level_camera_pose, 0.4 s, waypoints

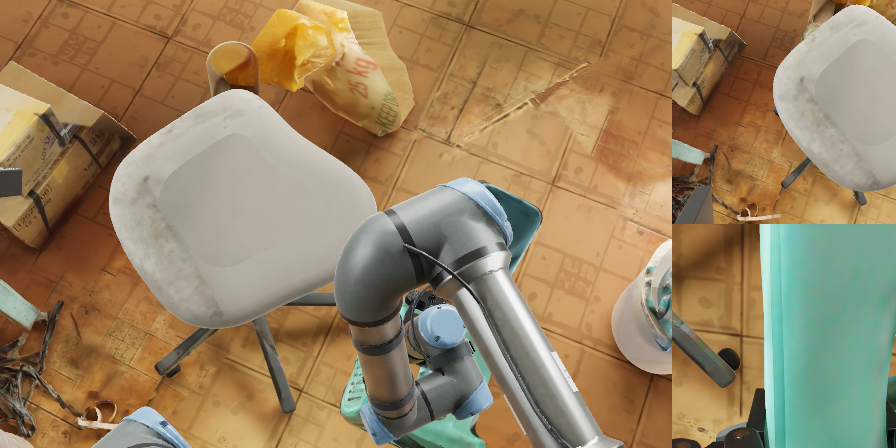R 118 1681 384, -21 97 7, 92 22 -31, 44. L -395 823 384, 2 89 46, 100 1 -6, 88. Camera 2052, 0 93 37, 100 0 0
R529920346479597507592522469044 L401706346502589546600501494088

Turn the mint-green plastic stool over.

R543929343505600498595495468004
